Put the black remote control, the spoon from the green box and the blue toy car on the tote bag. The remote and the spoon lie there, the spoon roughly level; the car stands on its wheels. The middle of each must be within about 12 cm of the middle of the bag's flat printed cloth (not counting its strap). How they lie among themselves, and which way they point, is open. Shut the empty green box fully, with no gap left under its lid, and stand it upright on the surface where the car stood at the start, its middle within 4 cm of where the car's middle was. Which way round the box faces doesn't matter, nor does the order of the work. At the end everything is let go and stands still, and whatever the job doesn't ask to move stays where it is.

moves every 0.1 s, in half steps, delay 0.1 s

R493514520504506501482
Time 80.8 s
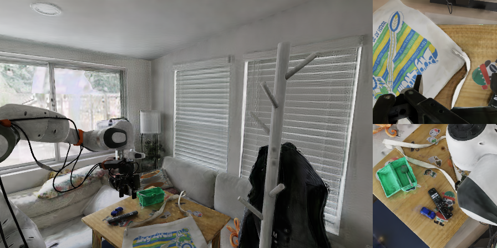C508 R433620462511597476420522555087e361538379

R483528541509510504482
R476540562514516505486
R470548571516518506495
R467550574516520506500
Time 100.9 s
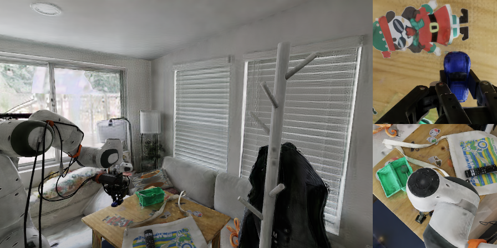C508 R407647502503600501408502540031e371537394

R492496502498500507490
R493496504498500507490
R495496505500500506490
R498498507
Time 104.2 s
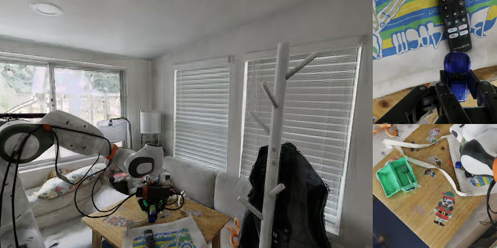C508 R461645467498600503400498494031e379537390

R590502447495478495490
R590502449495478495490
R590502447495478495490
R590502447493478496490
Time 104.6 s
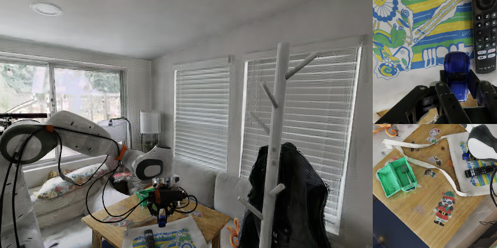C508 R473645460498600503401499485031e383537391

R586512448493476496490
R579520453493478498490
R561520464493482498490
R546530476495488497490
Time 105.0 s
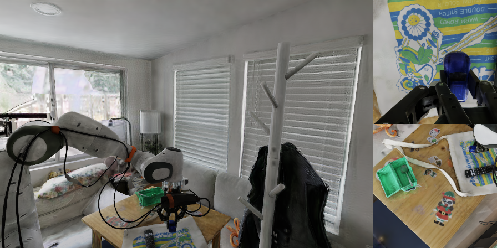C508 R484646452498600502403499475031e388538393

R534536487495492497490
R525538492497496495490
R524536496499498494490
R524530496499498494490
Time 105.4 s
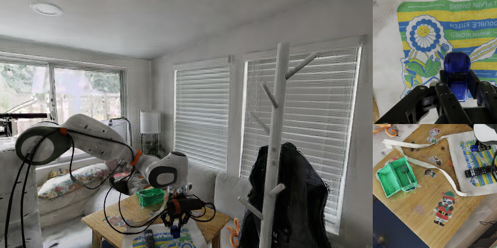C508 R487651450497600501404497471031e391539396

R519526495499498494490
R516524496499498494490
R514524499500500494490
R512524499500500494490
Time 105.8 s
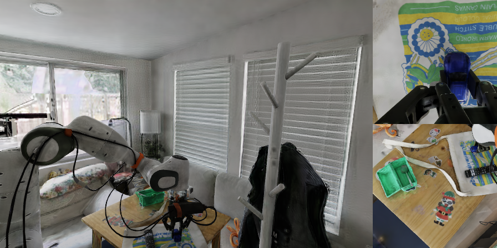C508 R488654449497600500404497471031e393540397

R510522498500500494490
R508516498
R507512496
R505508497
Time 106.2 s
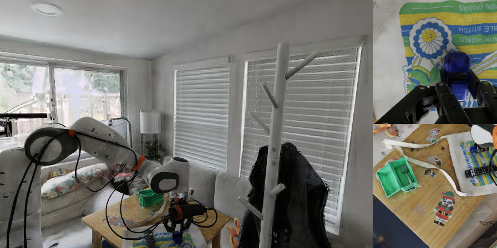C508 R489656450497600500404497471031e395540398

R505506497
R505506497500500494519
R505506497500500494519
R503506497501500496519
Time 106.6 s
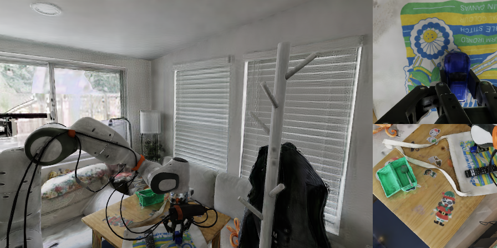C508 R490657450498600500404498471038e395540398

R501504496500498498512
hold
hold
hold
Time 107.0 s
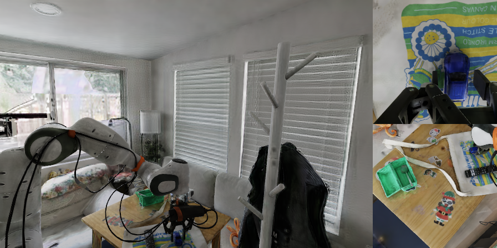C508 R490657449499600500404499471050e395540398

hold
hold
hold
hold
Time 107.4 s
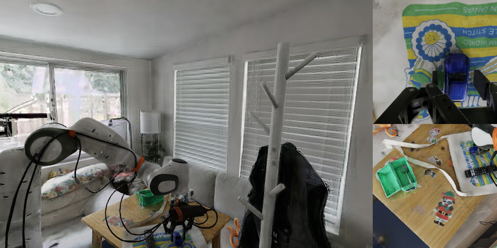C508 R490657449499600500405499470050e395540398

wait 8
R498472500500502500500
R498442500
R495416503498516500500
R494398508498528500500
R485400524496540501494
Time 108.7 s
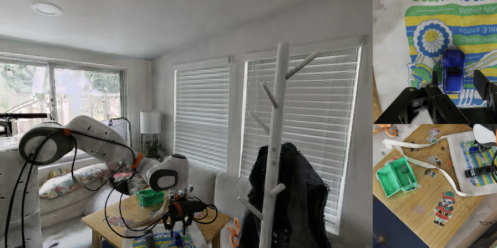C508 R490651449500600500404500472050e392539396

R479410538495546503494
R469434559495548503500
R463454573495546503500
R459474584493544504500
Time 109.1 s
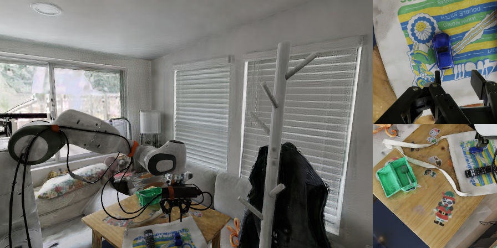C508 R486638454500600500400500492044e388538394

R456484587493542504500
R458488589493542504500
R461490590493542504500
R463492592493542504500
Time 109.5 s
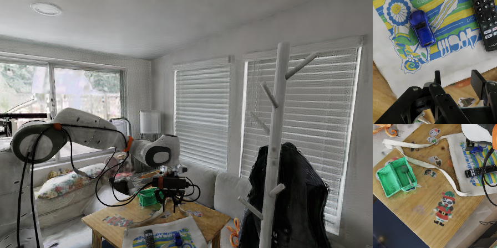C508 R478634466499600499401499511044e386538396

R464494594493542504500
R464496594495542503500
R462496596495542505500
R462494596495542505500
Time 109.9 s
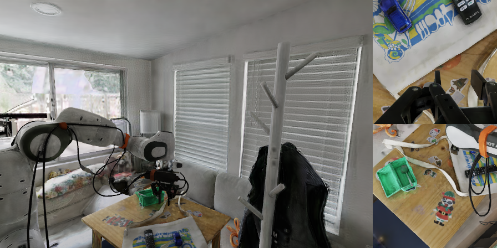C508 R471632478499600498404499529044e387539399

R461494598495542505500
R459494601495542505500
R457494601496542507500
R455496602496542507500
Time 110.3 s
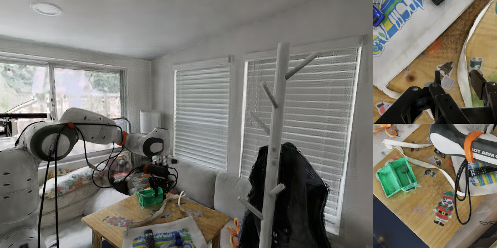C508 R465630490498600497411500546044e389540403

R455496602496542507500
R454496604496542507500
R452496605496542509500
R452496605496542509500
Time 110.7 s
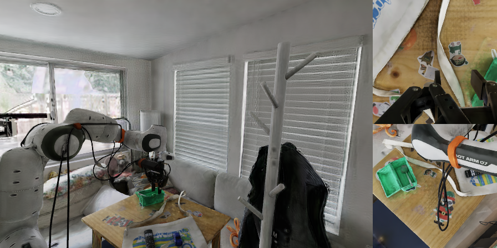C508 R458629502498600496421500561044e391541408

R452496605496542509500
R465500581496532509500
R466502577496530509500
R468502572496528509500
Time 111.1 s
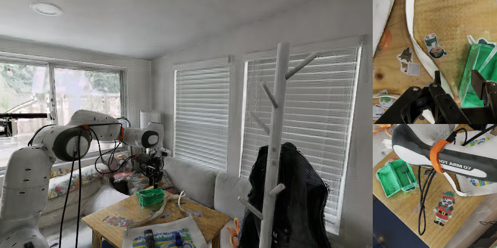C508 R452627513496600496432501573044e393544414

R466502570496528509500
R471504559498522509500
R472506554498520509500
R475506549498518509500
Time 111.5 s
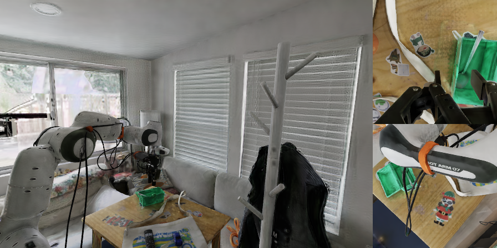C508 R449626520496600495439501579044e394546418

R476504545498518509500
R476506543498516509500
R475506541498514509500
R475506539498514509500
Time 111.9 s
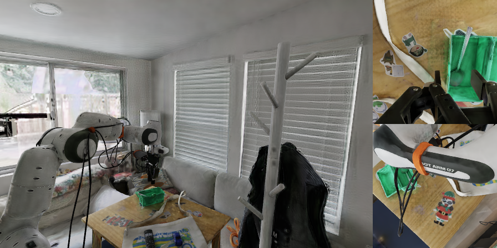C508 R448626523495600496444501583044e395547421

R475506539496514509500
R477508539496514509500
R480508534498512509500
R483510529498508509500
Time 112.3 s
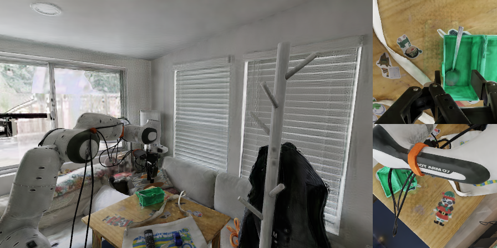C508 R446625526495600495447501585044e395548422

R483510525498506509500
R484510520498506509500
R484508520498506509500
R484508520498506509500
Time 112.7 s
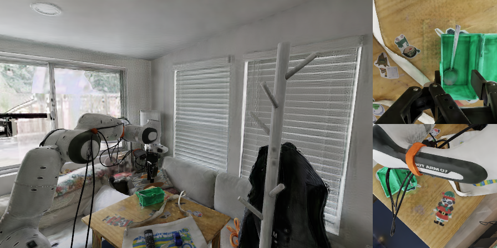C508 R446625527494600495448501585044e396549424

R488508517498506507500
R493508514
R500504506
hold
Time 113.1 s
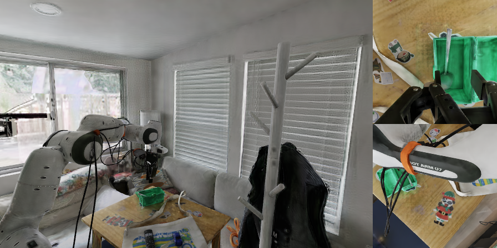C508 R444627529491599495450500587044e397550426

R503498497
R501496496
R499498496
R497498497
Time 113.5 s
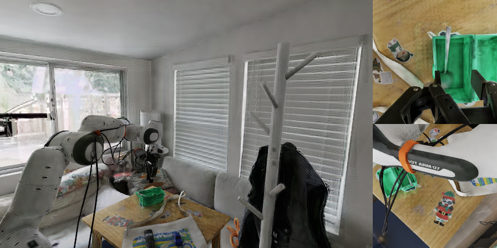C508 R444627530490599495451500587044e397551427

R497498497
R499498496
R499498496
R499498496
R499498496
R494526491496500507478
R487554489492500516478
R484580487488502519481
R485598491489500521491
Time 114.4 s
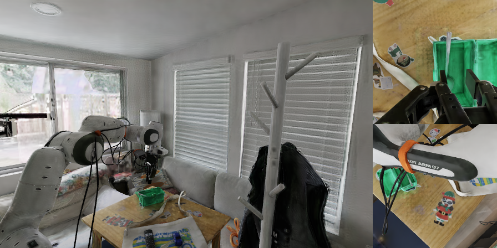C508 R442629528487599492451500587026e397551427

R488602495492500516500
R490596494497498511500
R491582496501498506500
R494568500
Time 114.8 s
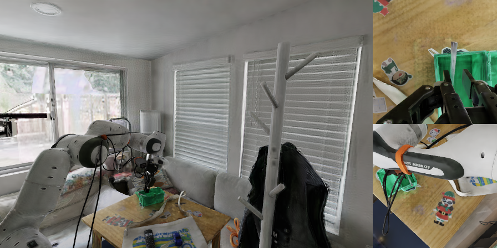C508 R440642526479597487453502588021e400555431

R496546501506496500500
R499528502506496500500
R499516504506496500500
R501510506506496500500
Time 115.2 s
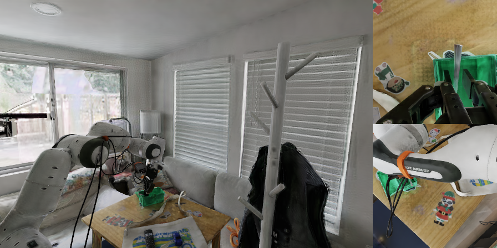C508 R439649526479597486453502588021e400555431

R501508506506496500478
R501508506506496500478
R500506502504496501482
R500504500502498500492
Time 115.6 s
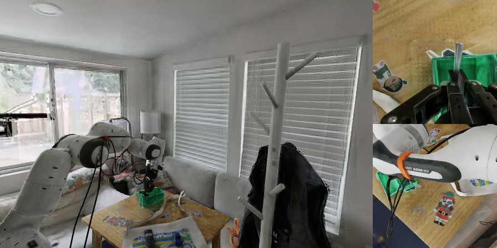C508 R439649526479597488452501588007e400555431

R500504500502498500493
R500504500500498500493
R500504500500500500493
hold
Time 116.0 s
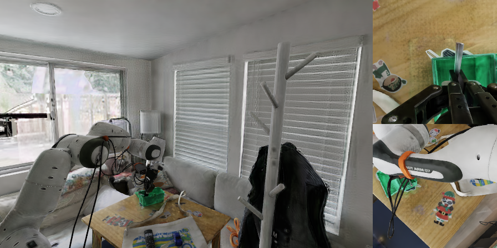C508 R439649526479597489451499587006e400554430

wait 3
R498476499
R497448497
R495422495
R494398493
R494384491
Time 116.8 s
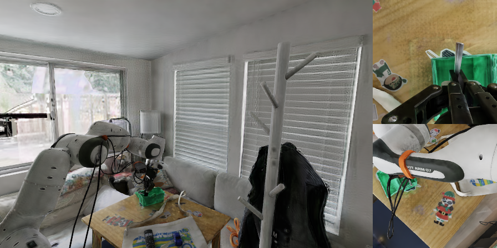C508 R439646526479597489451499587006e400554429

R494380493
R495410495
R497442497
R498468499
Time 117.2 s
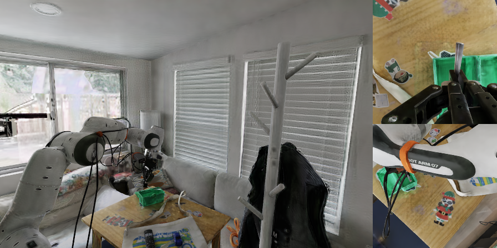C508 R438632526480597490450498586006e398551427

R500482500494504501493
R500484500494504501493
R500484500496504501493
R501486504
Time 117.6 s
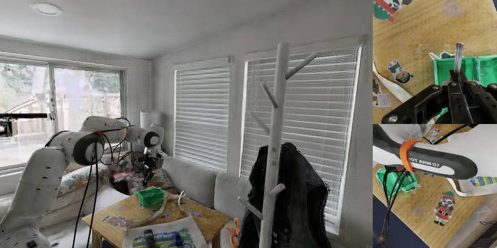C508 R438631525479597489450499587006e398551426

R503490505
R503496505
R503500503
hold
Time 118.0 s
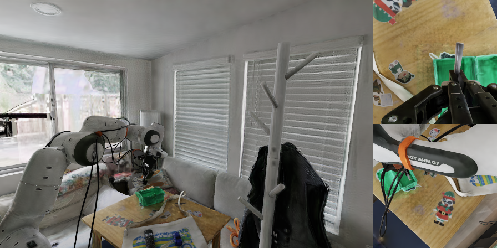C508 R438629525479597489451500587006e398551427

hold
hold
hold
hold
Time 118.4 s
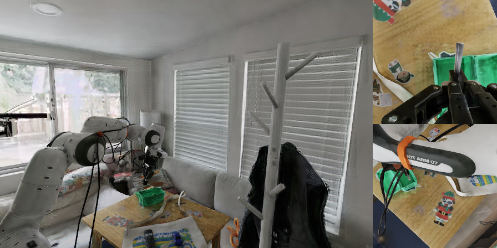C508 R438629526479597489451500587006e398552427

R512502472503488497493
R524506447509476496493
R536510421513464495493
R542512403516458492493
R541512393518456489493
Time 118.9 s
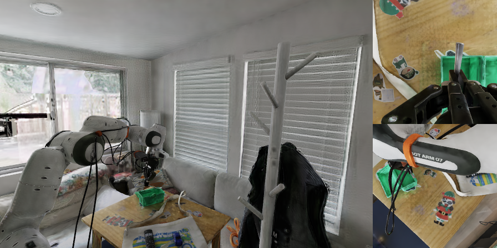C508 R441630521479597490444497582006e398550424

R536512390519454487493
R534514388519454487493
R532516389519454487493
R534516388519454487493
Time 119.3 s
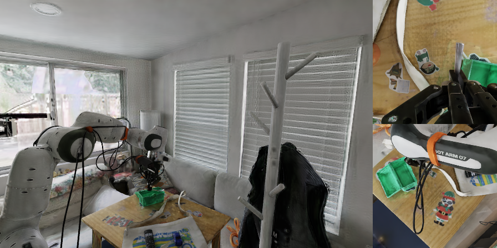C508 R448631509483598494428492569006e394544414

R534516388519454487493
R534516388521454486493
R533516391522454488493
R531516391522454488493
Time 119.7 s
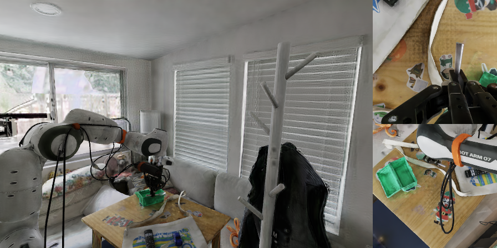C508 R455633496488599499415490552006e389540405

R529516394522454490493
R526516399522454490493
R525514401525456492493
R524514405525456492493
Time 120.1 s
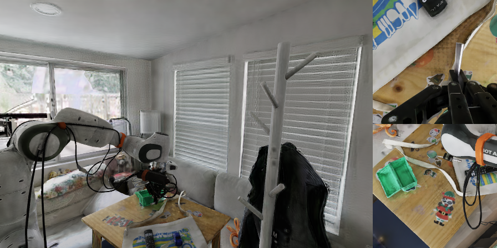C508 R462635482491600504406491532006e385538397

R524514405525456492493
R524514407525456492493
R524514407525456492493
R525514409527456491493
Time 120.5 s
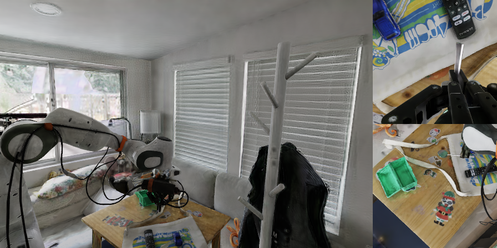C508 R467637468492599510401491511006e381537391

R527514411526456489493
R526518413526454489493
R524524416526452489493
R519540427524458490493
